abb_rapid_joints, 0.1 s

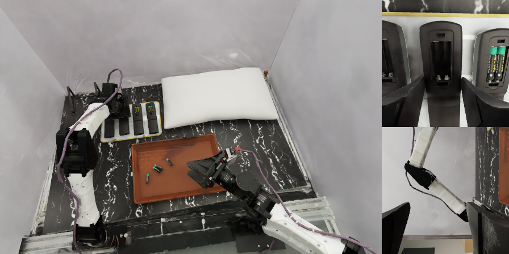R joints 45 32 14 17 -3 91, 171 -65 229, 66 75 -2, -2 -1 -100, 82. L joints -6 133 108 -32 -5 -10, 550 257 35, 55 2 -83, 9 -100 4, 49. Camera -83 -50 917, 52 -3 -85, -8 -100 -1
T_ROB_R: MoveAbsJ [45.0,32.3,14.0,17.3,-3.0,90.8], vmax, fine, tool0;
T_ROB_R: g_MoveTo 81.5;
T_ROB_L: MoveAbsJ [-5.9,133.0,108.3,-32.3,-4.7,-10.4], vmax, fine, tool0;
T_ROB_L: g_MoveTo 49.2;

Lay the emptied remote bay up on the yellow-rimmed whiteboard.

T_ROB_R: g_MoveTo 81.6;
T_ROB_L: MoveAbsJ [-6.6,133.7,107.8,-31.8,-6.1,-9.2], vmax, fine, tool0;
T_ROB_L: g_MoveTo 6.7;
